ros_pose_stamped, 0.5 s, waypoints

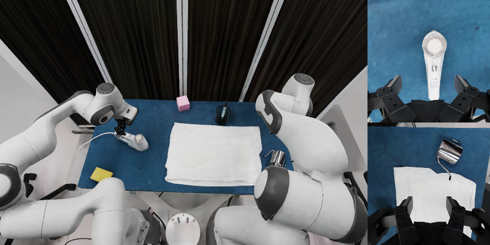R 442 -411 271, 0 0 -100, -100 -4 0, 55. L 453 313 177, 4 -4 -100, -96 29 -5, 85. Camera -94 -24 1147, 52 4 -85, 6 -100 -1
right_pose: {position: {x: 0.4417, y: -0.4112, z: 0.2714}, orientation: {x: 0.722, y: -0.692, z: 0.000, w: 0.000}}
right_gripper: {position: 0.0552}
left_pose: {position: {x: 0.4533, y: 0.3132, z: 0.1770}, orientation: {x: -0.596, y: 0.802, z: -0.026, w: 0.004}}
left_gripper: {position: 0.0847}

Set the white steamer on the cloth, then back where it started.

right_pose: {position: {x: 0.4419, y: -0.4113, z: 0.2714}, orientation: {x: 0.722, y: -0.692, z: 0.000, w: 0.000}}
right_gripper: {position: 0.0550}
left_pose: {position: {x: 0.4423, y: 0.3221, z: 0.1864}, orientation: {x: -0.599, y: 0.801, z: 0.001, w: 0.000}}
left_gripper: {position: 0.0850}
